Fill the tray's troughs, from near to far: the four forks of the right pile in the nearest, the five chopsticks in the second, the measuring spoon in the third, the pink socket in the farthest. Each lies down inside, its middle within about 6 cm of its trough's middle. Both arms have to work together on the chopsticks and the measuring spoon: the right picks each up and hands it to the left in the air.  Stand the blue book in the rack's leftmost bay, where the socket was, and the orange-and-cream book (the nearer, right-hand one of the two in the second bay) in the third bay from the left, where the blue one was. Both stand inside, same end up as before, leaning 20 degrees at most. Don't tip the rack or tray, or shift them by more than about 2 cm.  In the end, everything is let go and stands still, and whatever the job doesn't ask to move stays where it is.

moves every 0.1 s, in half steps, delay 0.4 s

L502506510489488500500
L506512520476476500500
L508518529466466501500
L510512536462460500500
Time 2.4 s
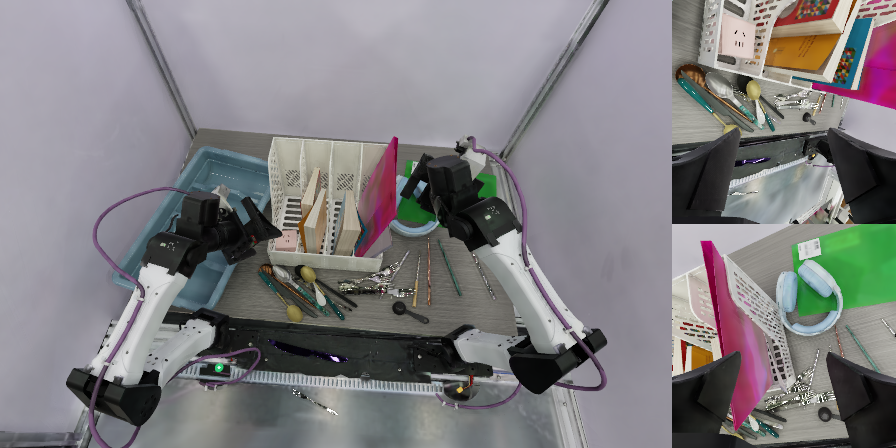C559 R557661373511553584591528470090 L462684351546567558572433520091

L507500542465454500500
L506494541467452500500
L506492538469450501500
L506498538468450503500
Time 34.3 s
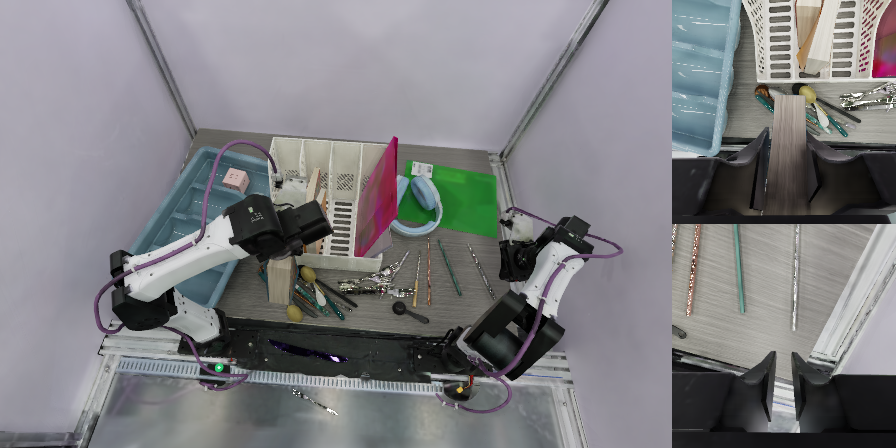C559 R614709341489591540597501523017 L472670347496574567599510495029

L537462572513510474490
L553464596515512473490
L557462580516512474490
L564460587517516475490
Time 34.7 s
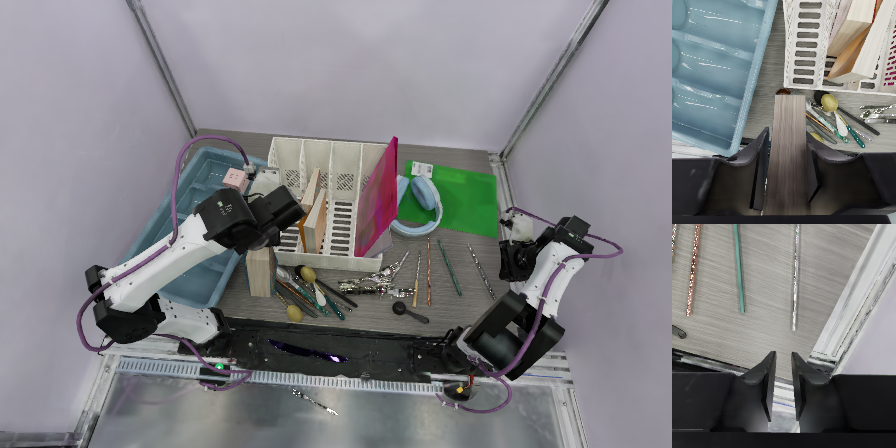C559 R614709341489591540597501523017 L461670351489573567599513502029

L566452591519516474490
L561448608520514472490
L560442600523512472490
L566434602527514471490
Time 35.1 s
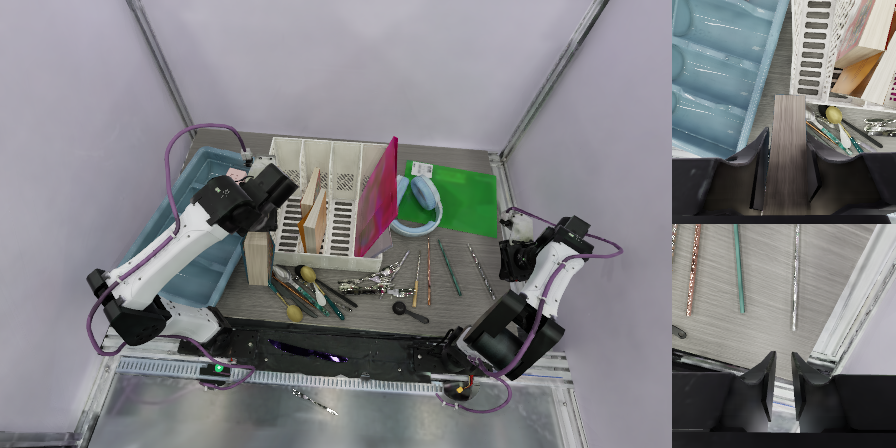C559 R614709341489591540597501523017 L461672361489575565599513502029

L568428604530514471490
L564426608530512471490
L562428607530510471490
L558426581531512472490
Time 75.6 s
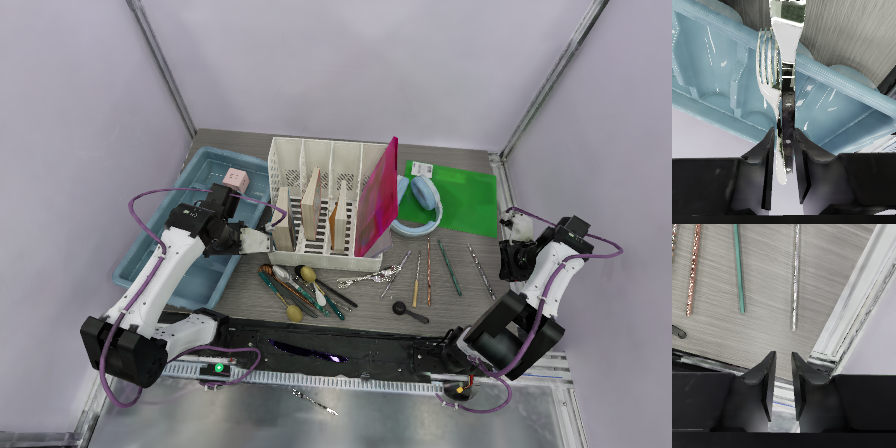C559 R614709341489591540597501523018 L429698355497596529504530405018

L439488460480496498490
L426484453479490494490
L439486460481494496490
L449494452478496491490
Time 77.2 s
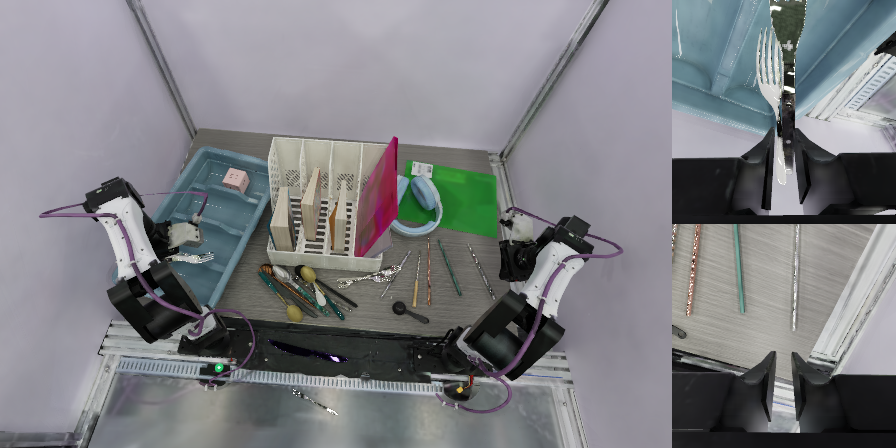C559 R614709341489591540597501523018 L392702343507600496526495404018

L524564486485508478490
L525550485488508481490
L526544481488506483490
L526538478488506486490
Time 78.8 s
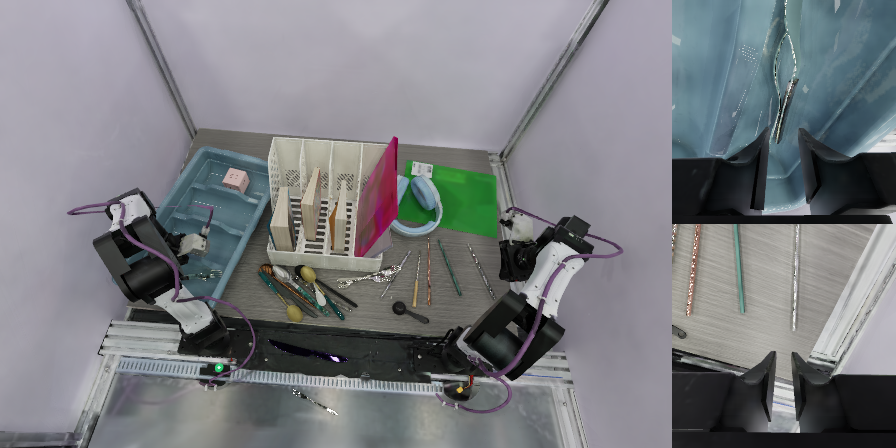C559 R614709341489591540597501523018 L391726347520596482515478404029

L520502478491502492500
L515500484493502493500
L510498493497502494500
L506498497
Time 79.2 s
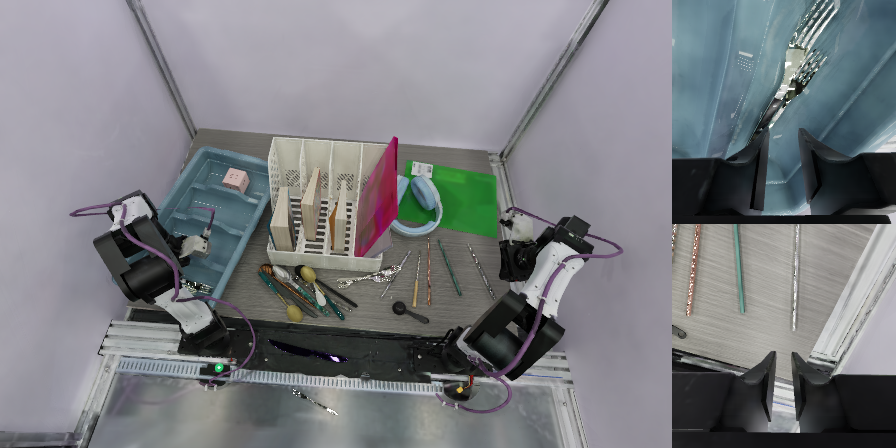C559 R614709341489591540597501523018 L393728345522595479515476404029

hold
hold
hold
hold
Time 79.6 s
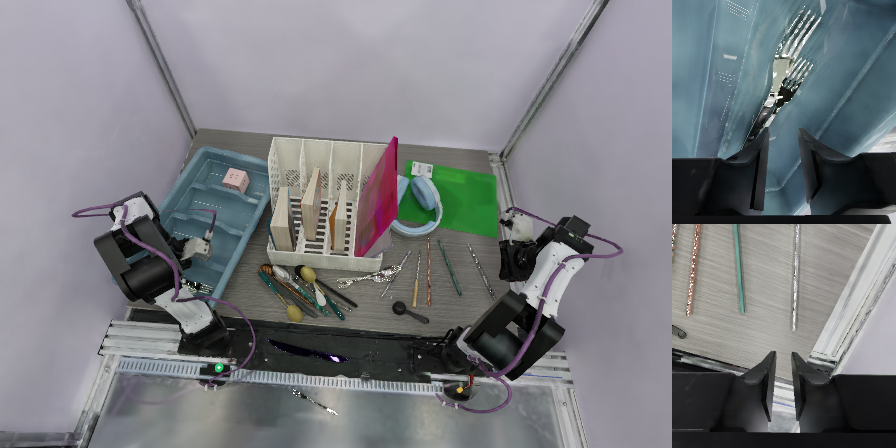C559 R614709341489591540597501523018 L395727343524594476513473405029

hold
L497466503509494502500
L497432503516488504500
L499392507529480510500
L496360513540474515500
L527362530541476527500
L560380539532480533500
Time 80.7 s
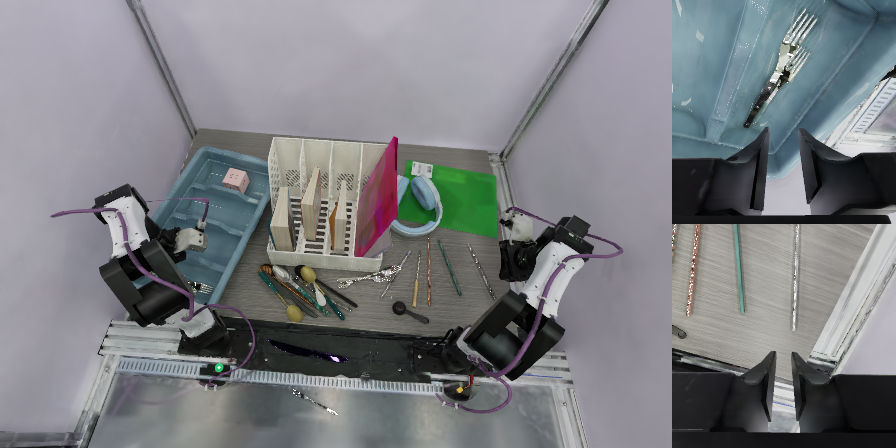C559 R614709341489591540597501523018 L399708346517598496521493402029

L539484525522480526500
L546486521531480523500
L563484520538484521500
L552482521535486516500
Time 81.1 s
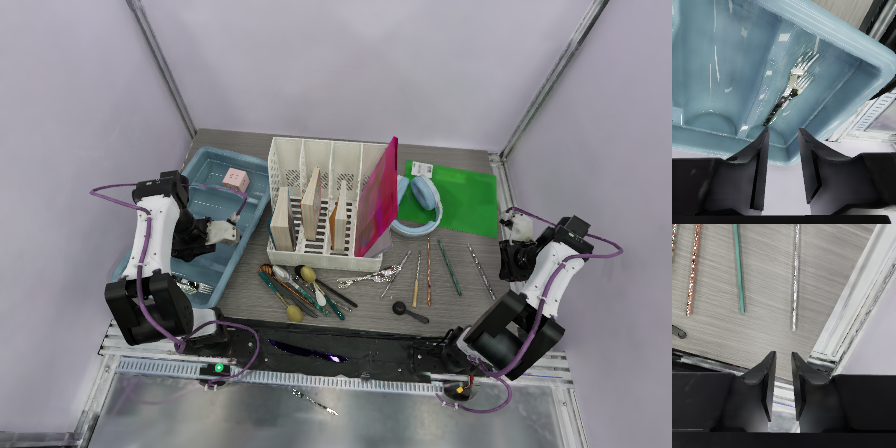C559 R614709341489591540597501523018 L416703351505600498513498401029

L550484522537482510500
L553486522537482504500
L573486521541486503500
L560484523537488499500
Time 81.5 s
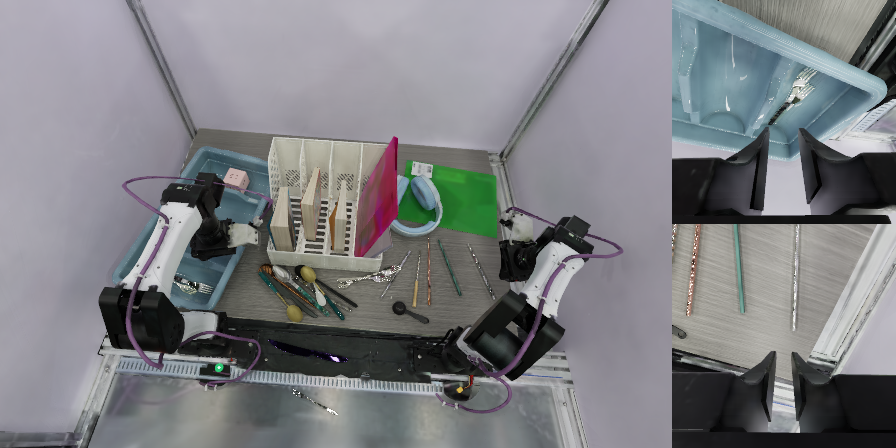C559 R614709341489591540597501523018 L426702350497600507511507401029

L562484527537484496495
L566486529537484493495
L583486528538488491500
L572488528534488490500
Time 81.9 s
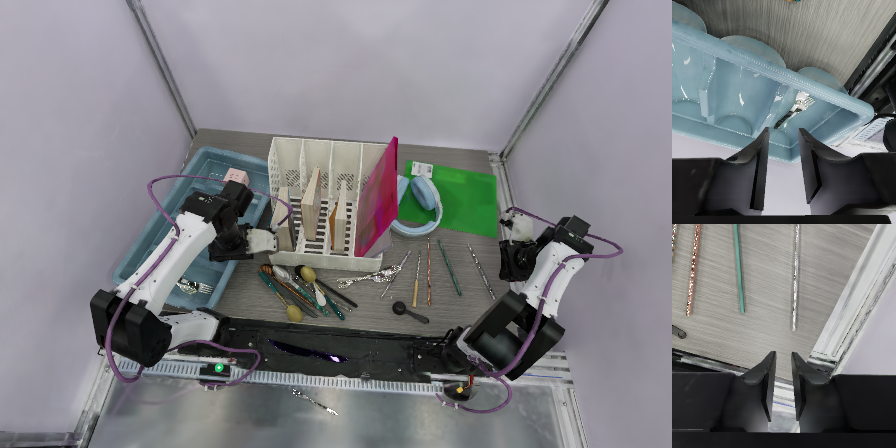C559 R614709341489591540597501523018 L437701349495599516509517402029

L572488531531486487500
L578488534529486486500
L596484534531490485500
L586480536529490483500
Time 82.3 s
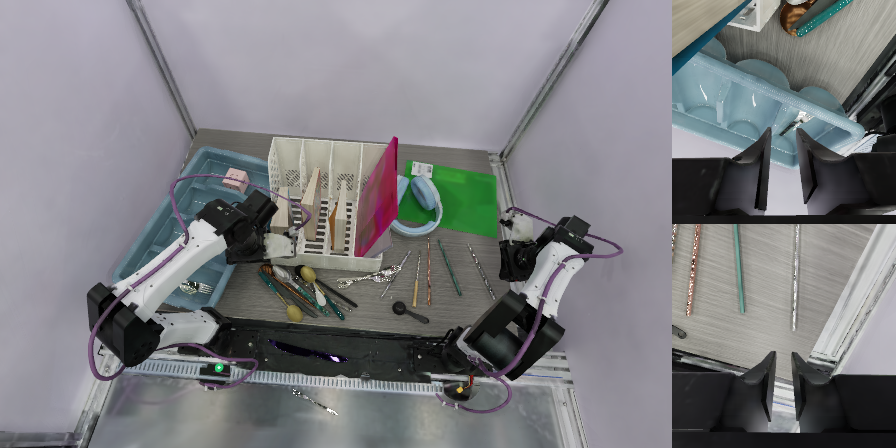C559 R614709341489591540597501523018 L447701349497597525507525403025

L591474540529490478500
L598468542529490472500
L613468539526494469500
L600470536523496472500
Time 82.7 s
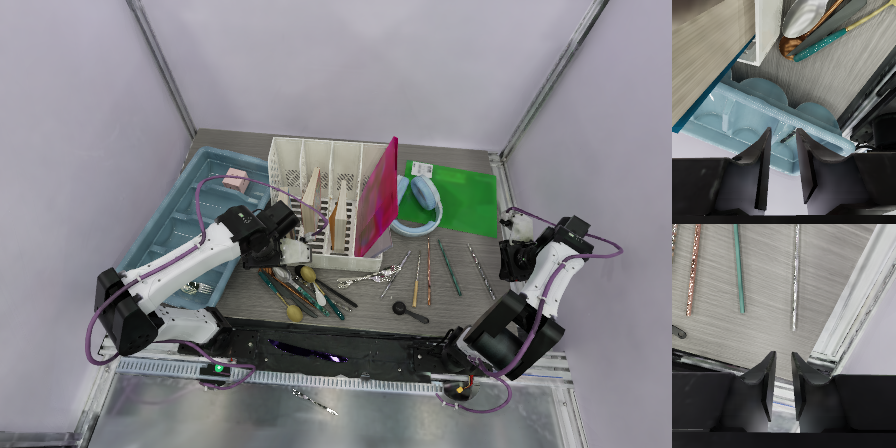C559 R614709341489591540597501523018 L457703347497596528506528404025

L602472529522494471500
L604474520519496468500
L621474511517498467500
L605474516516496468500
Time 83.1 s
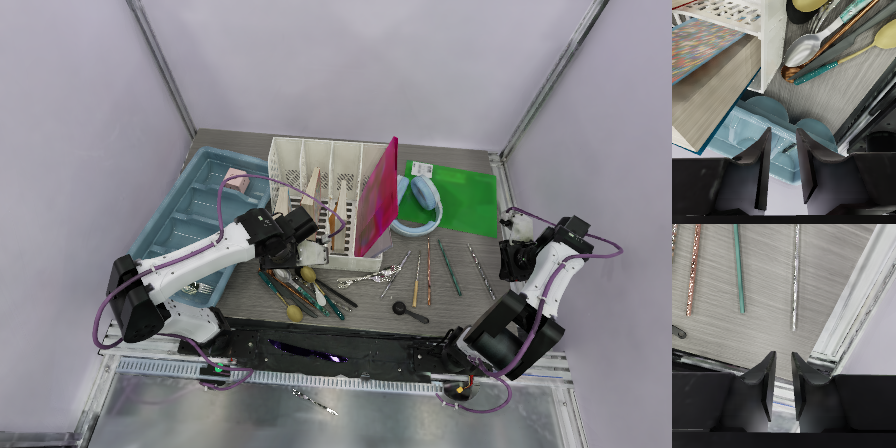C559 R614709341489591540597501523018 L468703348502595531506530405025

L608474510514496467500
L609476503511496467500
L623476494509498464500
L609476497510498466500
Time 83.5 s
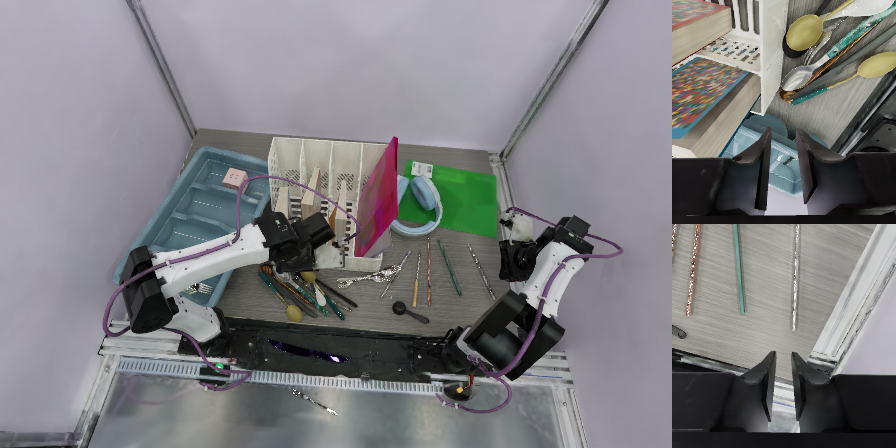C559 R614709341489591540597501523018 L478703346508595531503531405025

L609480494507496466500
L610482490507494466500
L624486484506496464500
L610484490507496466500
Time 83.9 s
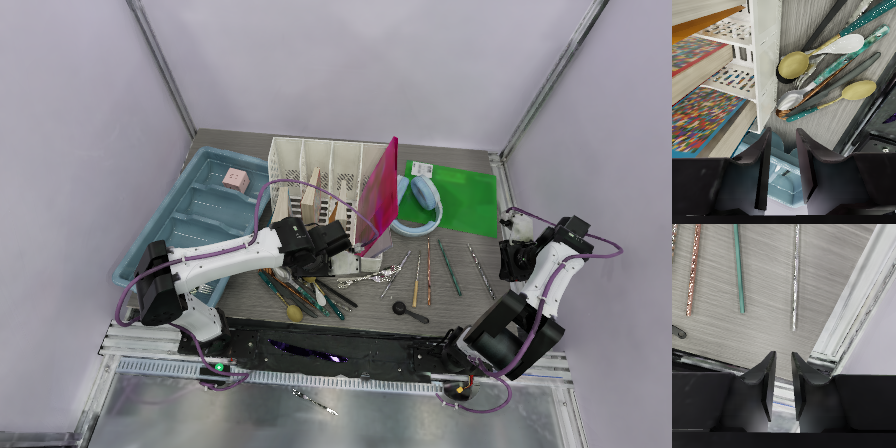C559 R614709341489591540597501523018 L489704343513594530502530405025

L609496506506492467500
L610504520507488469500
L623516526507486469500
L607510526507488469500
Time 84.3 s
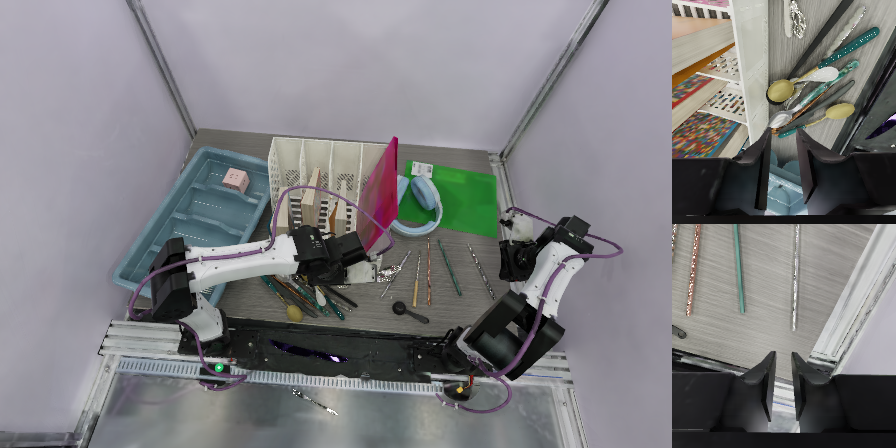C559 R614709341489591540597501523018 L499707338518594529500529404025

L603512536509486470500
L604512544510486468500
L610522555512482470500
L598516550512484473500
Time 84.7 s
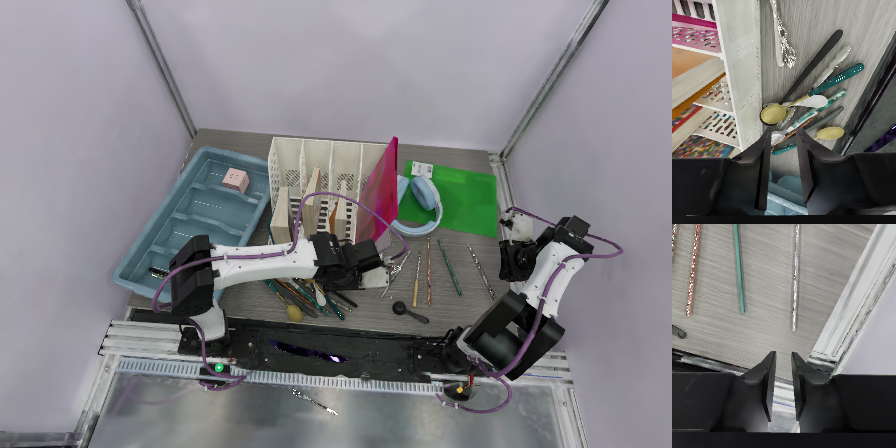C559 R614709341489591540597501523018 L507714339518594528503528404025

L591518552512484473500
L586510555510484471500
L586510558512482470500
L583510555512484473500
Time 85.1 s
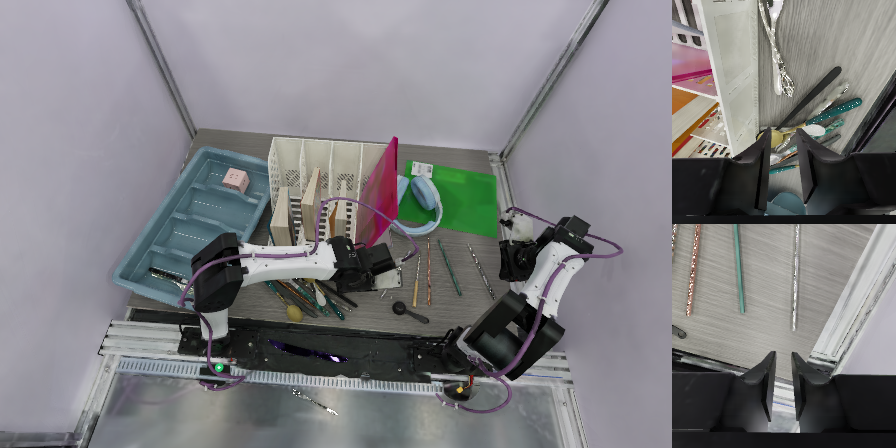C559 R614709341489591540597501523018 L515722341518594528505527404025

L573500548512486473500
L565494541512488473500
L558490537512488473500
L554490536512488475500
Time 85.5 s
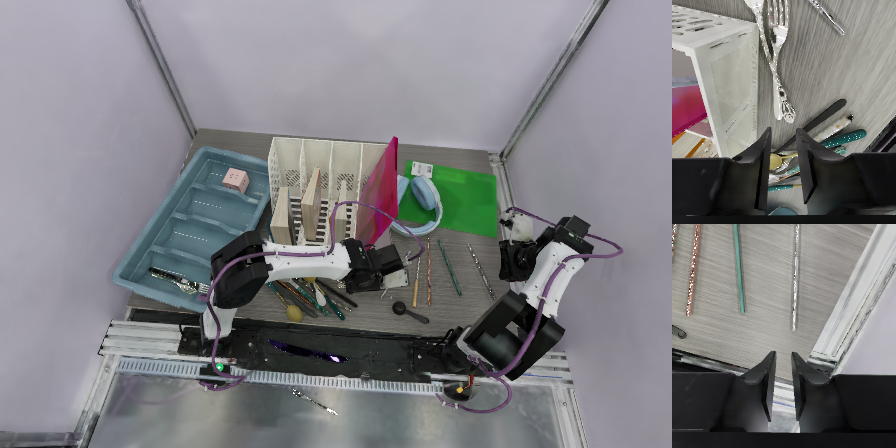C559 R614709341489591540597501523018 L520729344518594528509527404025

L548496534510488477500
L544500532511488480500
L542500531511490480500
L539500531511490480500
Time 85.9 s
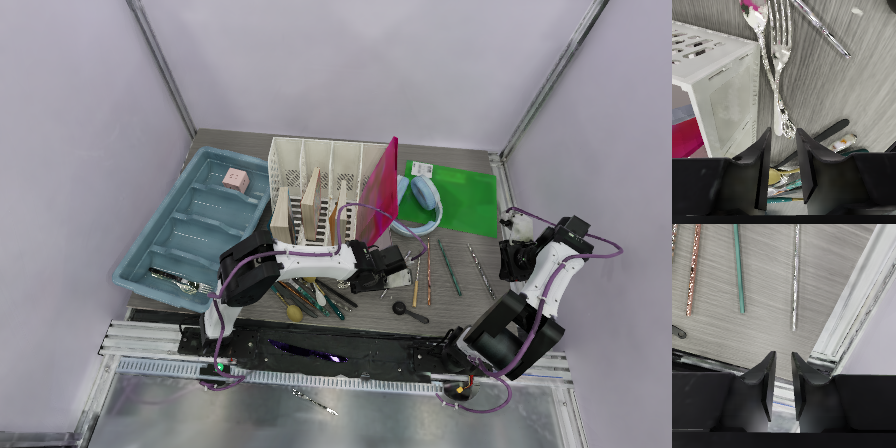C559 R614709341489591540597501523018 L523732345520594529510527404025

L537500531511490480500
L532498530509490481500
L528496529509490484500
L525494526509490484500
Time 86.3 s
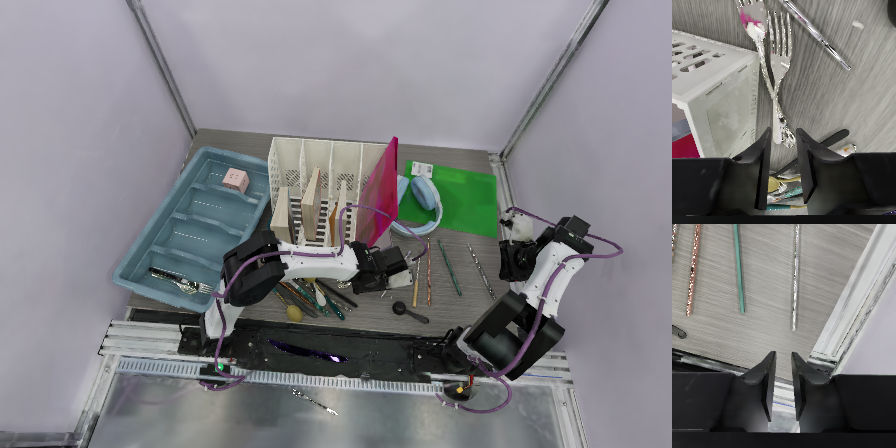C559 R614709341489591540597501523018 L525734346521593529511527404025

L525494526509490484500
L525494526509490484500
L525492526508490486500
L524490525508490486500
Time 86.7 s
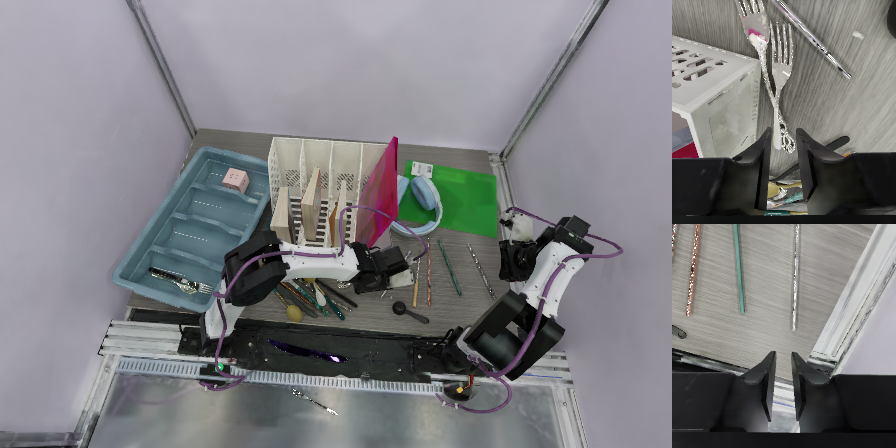C559 R614709341489591540597501523018 L525735346522593530511528405025

L518492522507492490500
L513494515507496493500
L509496508504498496500
L506498503
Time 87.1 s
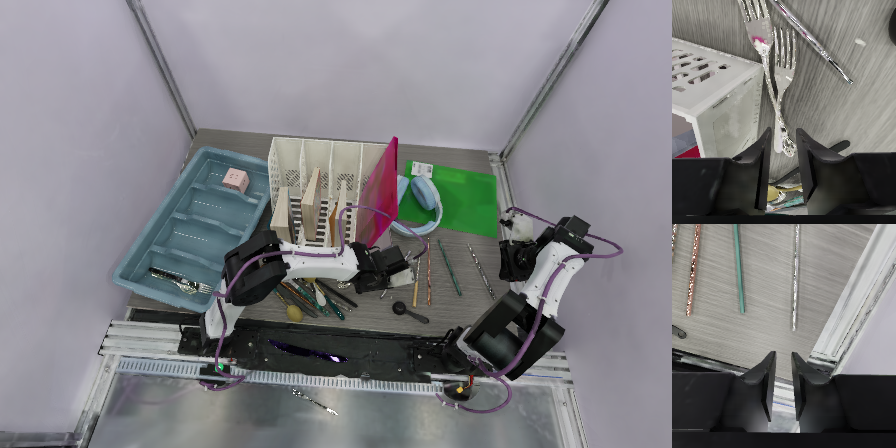C559 R614709341489591540597501523018 L527735347525592531515528405025

hold
hold
hold
hold
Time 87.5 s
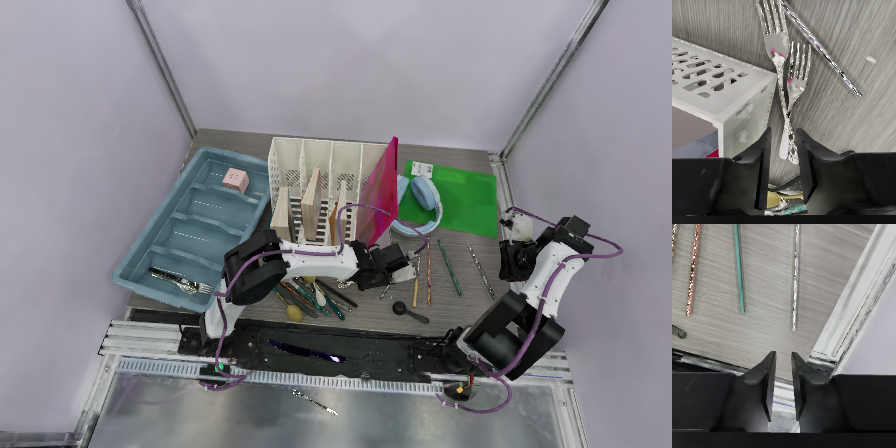C559 R614709341489591540597501523018 L529734349527590534518530406025

hold
L496506499499502501495
L493512499499502501495
L493522499
L493530499
L494526500
L497524500
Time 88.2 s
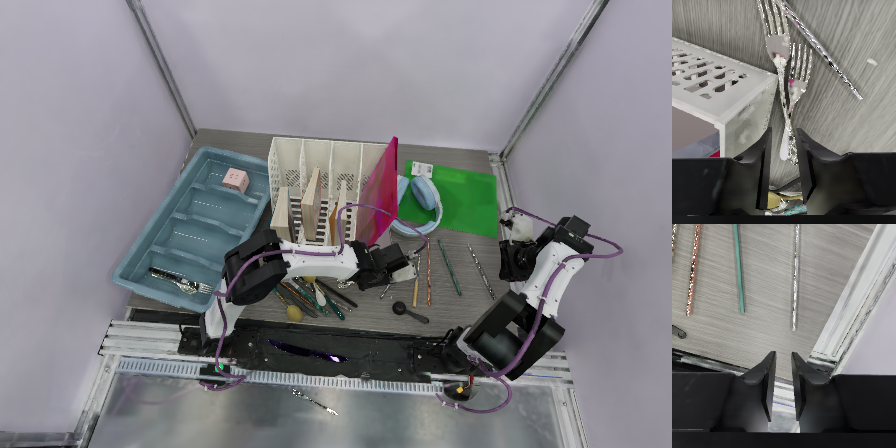C559 R614709341489591540597501523018 L529734350527590534518530406020

L499520501
L499516501
L497518500
L497520500
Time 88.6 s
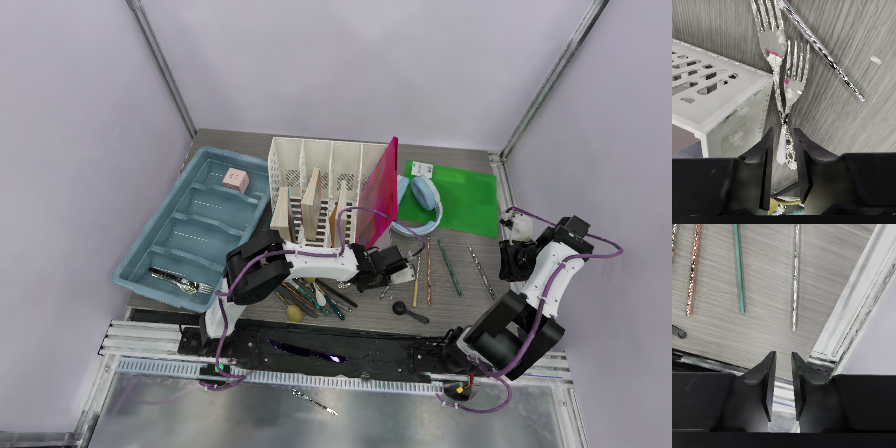C559 R614709341489591540597501523018 L528737349526590534518530406020

L497520500
L497518500
L497518500
L493518499
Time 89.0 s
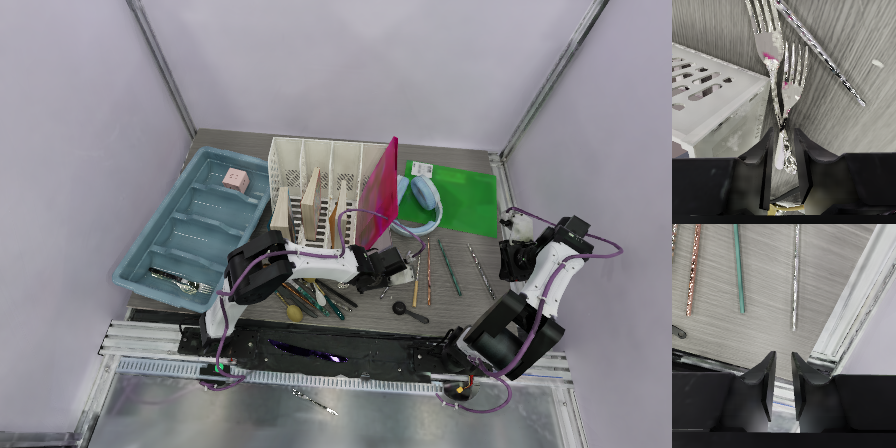C559 R614709341489591540597501523018 L528739349527590534518530406020

L493518499
L491518498
L491518498
L491518498
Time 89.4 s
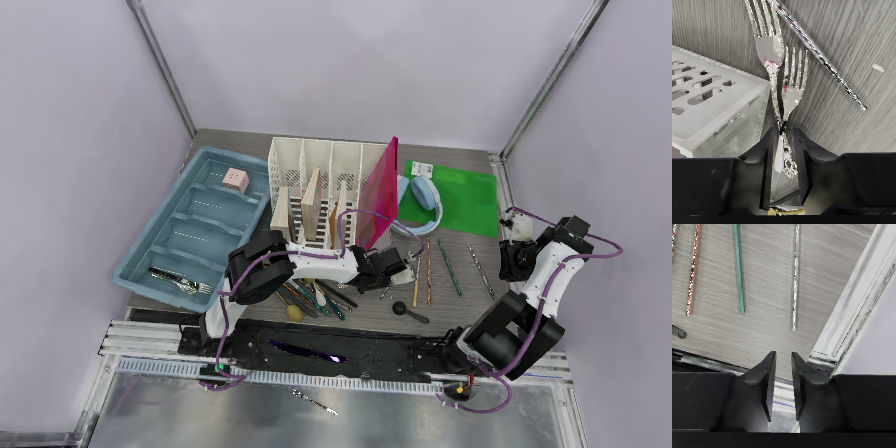C559 R614709341489591540597501523018 L529739350528589535518531407020

L491518498
L491516498
L491518498
L491518498
L491516498
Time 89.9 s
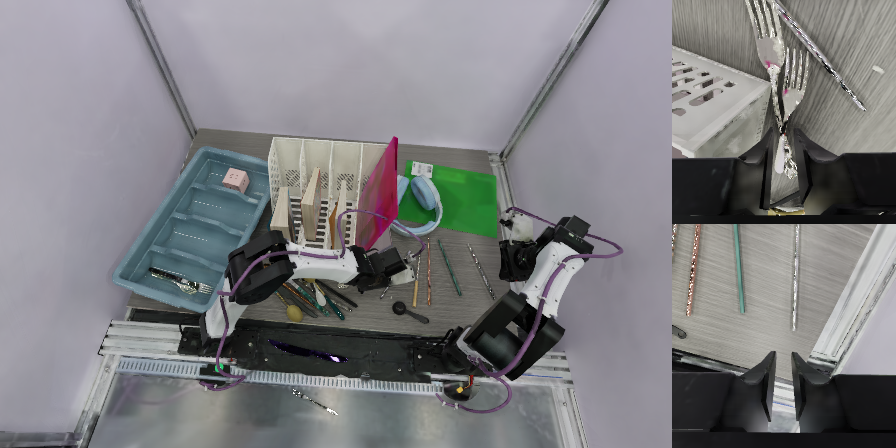C559 R614709341489591540597501523018 L529739350528589535518531407020

L491516498
L491518498
L491518498497500503481
L491518498497500503481
L490516496499500504488
L488516492496502504494
L488516492496502504494
L488516492496502504494
L488508492496502504494
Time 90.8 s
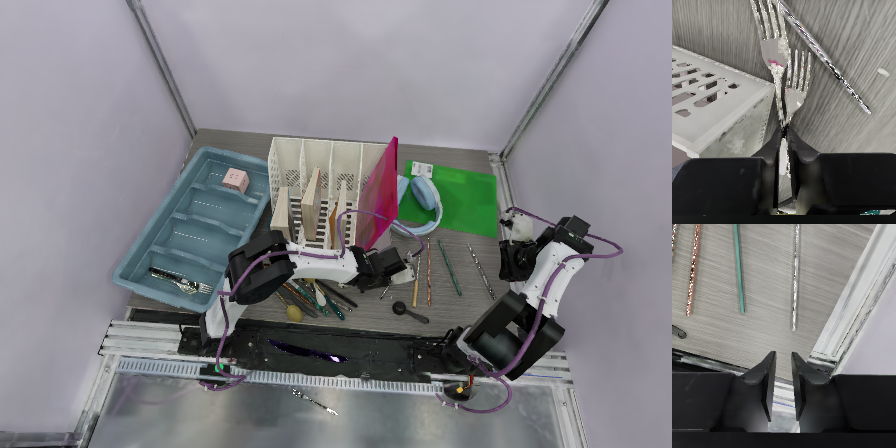C559 R614709341489591540597501523018 L529739351529589536519532407007

L488500492496500504494
L488486489496500504494
L488472489496500504494
L488448486496502504494
L488422483496502504494
L489390479496502504494
L495362479
L508368483498500493494
L510388490501500490494
L508416488501500490494
L508436488502500491494
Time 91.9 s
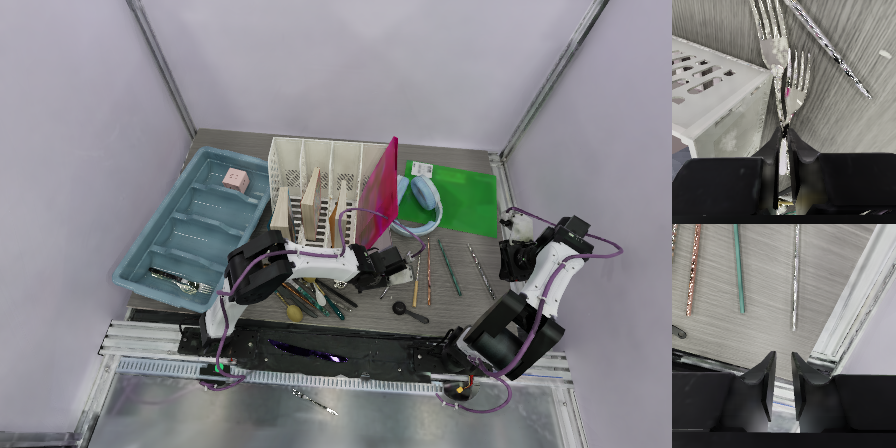C559 R614709341489591540597501523018 L526736349522592533516530406007

L511440491502500489494
L512438492502500489494
L515440495502500489494
L515450498502500489494
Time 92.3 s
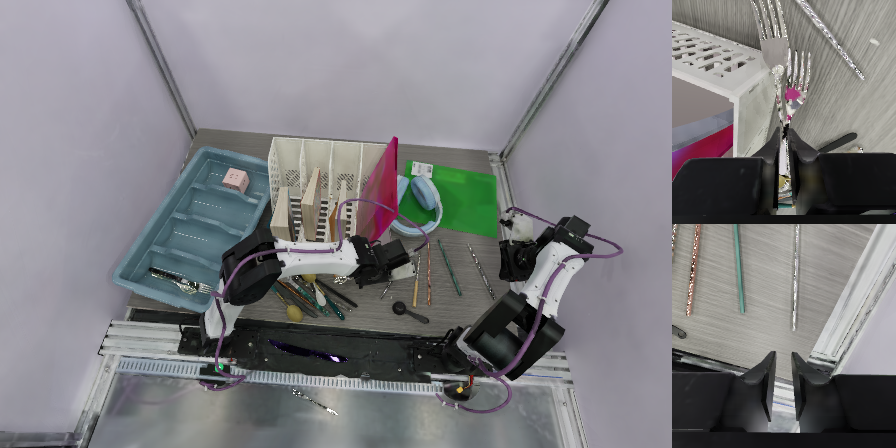C559 R614709341489591540597501523018 L526729349522592533516530406007

L513472498502500491494
L503498497
L499512499
L497516500
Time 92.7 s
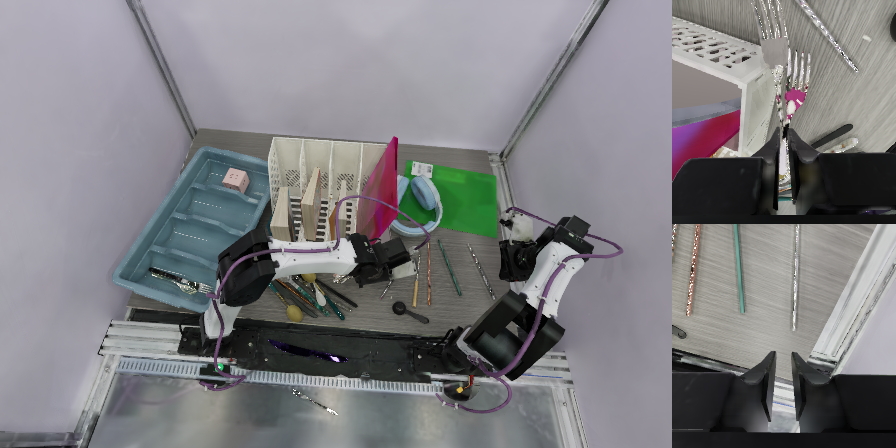C559 R614709341489591540597501523018 L527722348526590534518530406007

L497516500
L497516500
L497514500
L497514500
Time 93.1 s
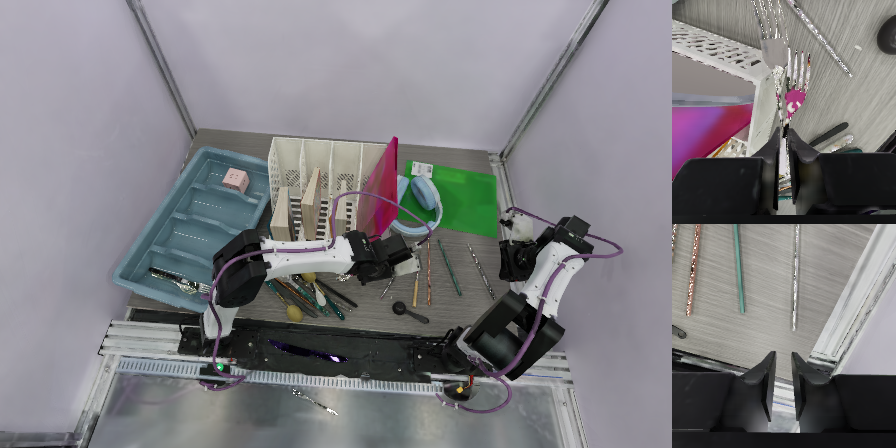C559 R614709341489591540597501523018 L528720348528590534519530406007

L497514500
L497514500
L497514500
R515518481 L479498494503506506494
R531534461 L460480485506510508494
R536542452 L454466482509514508494
R520546494 L443436480513518507494
R500544544503492500500 L434412480517520505494
R489548580504492501500 L421408479519522506494
R489554583 L410418479519524512494
R496558572503504500500 L404430480519524515494
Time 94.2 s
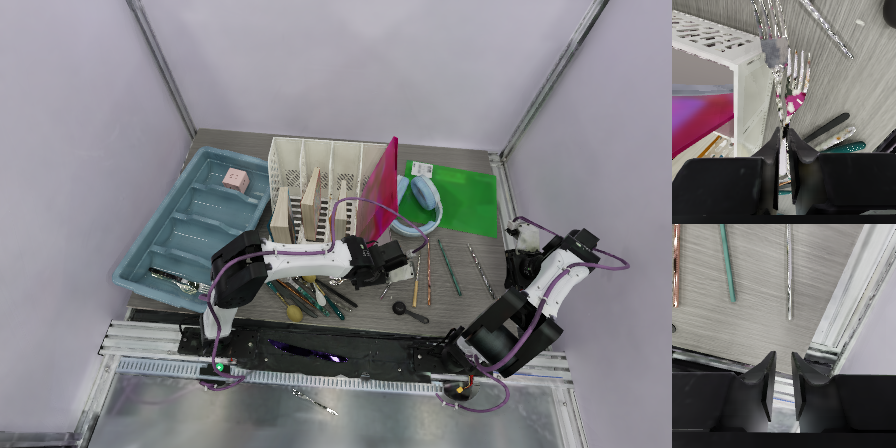C559 R619714334491592539598502519018 L522722345523591534513531406007

R500560562504508498500 L402440480519524518494
R505546545503508497500 L425454487516520515494
R508542529504508496500 L420458492515520516494
R512542517503508494500 L415464495515520516494
